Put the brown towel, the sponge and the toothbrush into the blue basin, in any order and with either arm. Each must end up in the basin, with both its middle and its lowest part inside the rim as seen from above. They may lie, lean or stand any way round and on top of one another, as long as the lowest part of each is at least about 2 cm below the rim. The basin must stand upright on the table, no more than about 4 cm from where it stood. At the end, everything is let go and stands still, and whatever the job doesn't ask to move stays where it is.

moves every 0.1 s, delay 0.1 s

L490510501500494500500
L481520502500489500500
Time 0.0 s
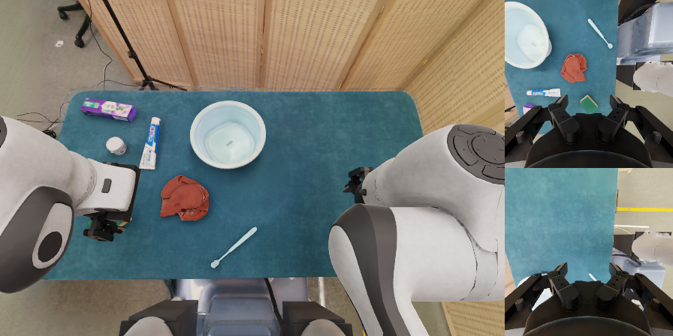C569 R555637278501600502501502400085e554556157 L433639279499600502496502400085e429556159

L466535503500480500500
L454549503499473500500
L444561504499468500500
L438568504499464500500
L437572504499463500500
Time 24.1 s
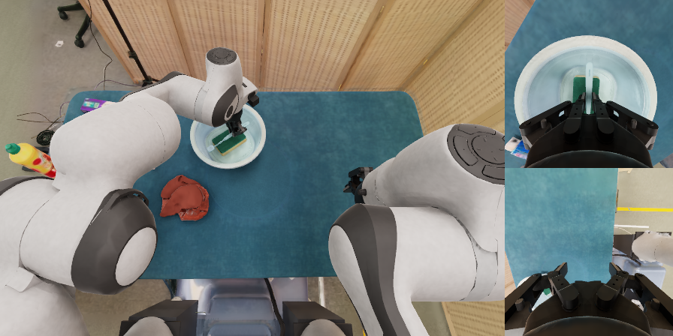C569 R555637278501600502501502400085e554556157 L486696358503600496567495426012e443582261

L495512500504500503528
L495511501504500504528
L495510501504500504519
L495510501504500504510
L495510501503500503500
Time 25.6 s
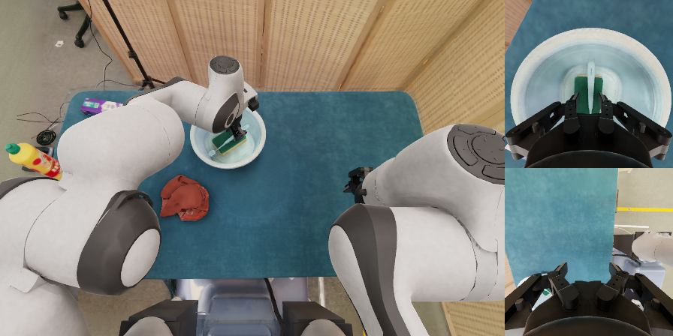C569 R555637278501600502501502400085e554556157 L485699359500600500566500425040e444581260

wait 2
L500487499
L500474499
L495455492499501500500
L491441483498503500500
L479441462497510500500
L470447444497518499500
L460465426496523498540
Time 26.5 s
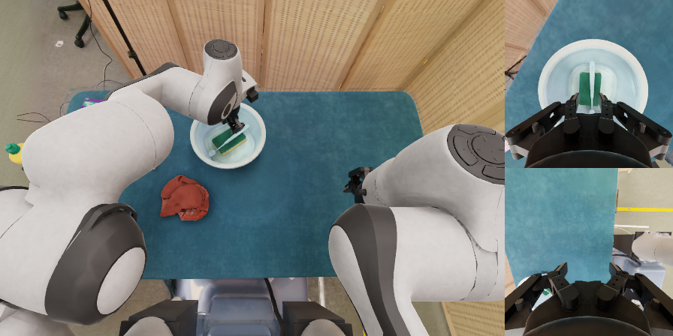C569 R555637278501600502501502400085e554556157 L482684357498600503563503423040e442573253

L454481415496526498540
L452492411497527498540
L454498411499528497533
L456501413500528497524
L457501416500527497516
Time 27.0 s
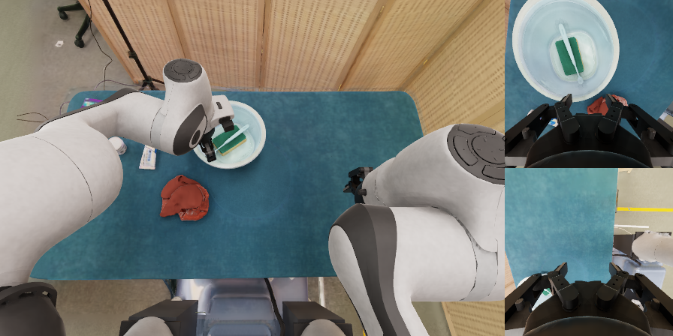C569 R555637278501600502501502400085e554556157 L465678330498600499538499407074e435557233

L462506426501525497507
L467511436501523498500
L477517453502516498500
L485521467502510498500
L493512480501506497500
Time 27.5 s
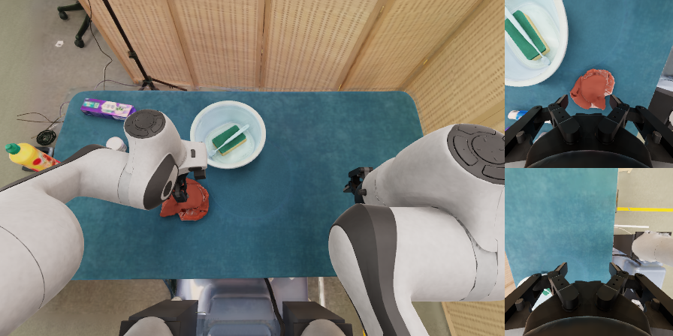C569 R555637278501600502501502400085e554556157 L452683305498600498513499401085e433549214

L497503489501504497500
L500496497501503497500
L501494502501503497500
L502494504501503497500
L502496504501503497500
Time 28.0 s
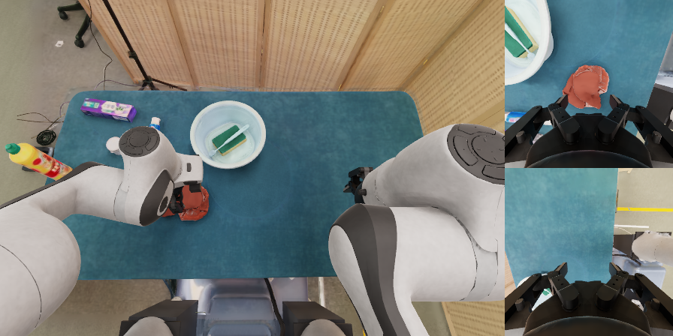C569 R555637278501600502501502400085e554556157 L450685300498600499511499401085e433549211

L502498504501502498500
L502498504500502498500
L502499504
L502499503
L502499503
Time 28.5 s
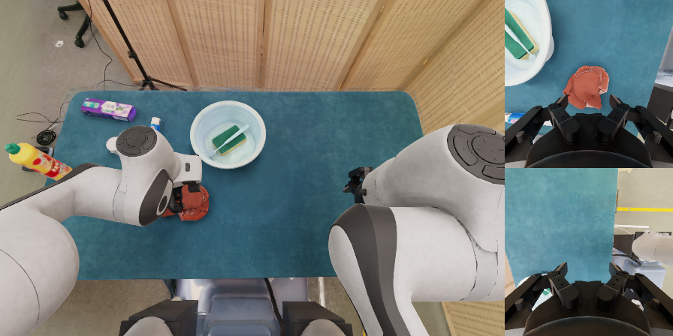C569 R555637278501600502501502400085e554556157 L450684300500600499509499400085e433549211

L502499503
L502499503
L502499502
L502500501
hold
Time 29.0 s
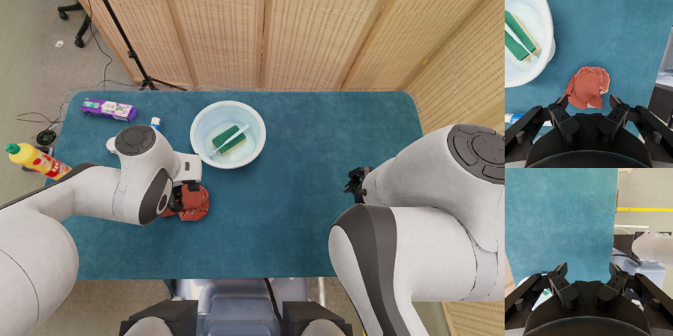C569 R555637278501600502501502400085e554556157 L450684301500600499509499400085e433549211

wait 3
L500511502500501500500
L500521504500502500500
L500535506500504500500
L500546507500506500500
L499552506500506500500
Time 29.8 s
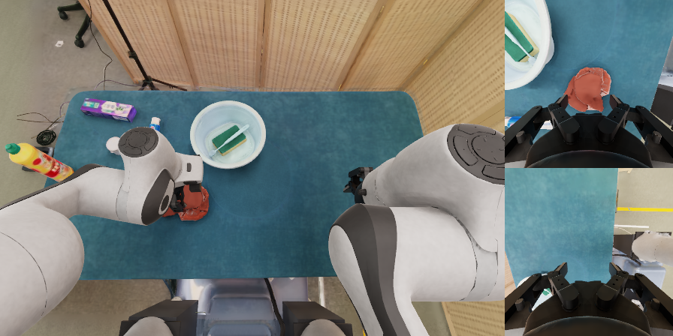C569 R555637278501600502501502400085e554556157 L451688301501600499508499400085e433550215

L499554505500506500500
L499549505500505501500
L498543505500503501500
L498533506
L499525506
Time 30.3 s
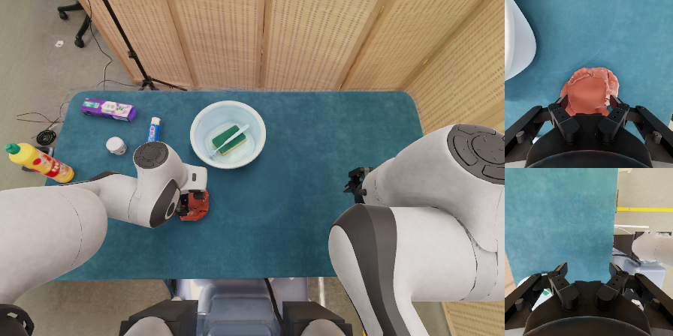C569 R555637278501600502501502400085e554556157 L451705301501600498502498400085e432555229

L500515506502500501460
L501508505502500501460
L501504504502499501460
L501505501501499501460
L500507497500499501460
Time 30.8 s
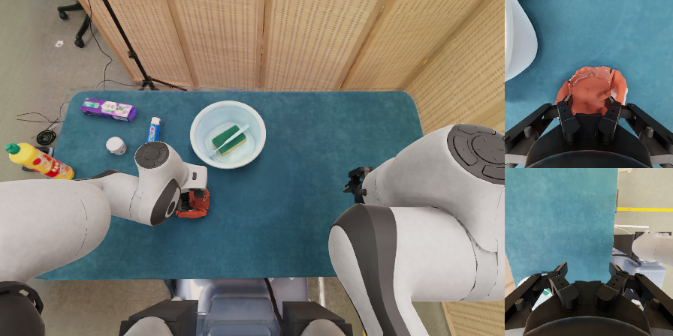C569 R555637278501600502501502400085e554556157 L450706304502600500501500400059e432556232

L500510492498499501460e501503505
L499516489497499501460
L499520487496499501465
L498522486496499501474
L498523486495498501483
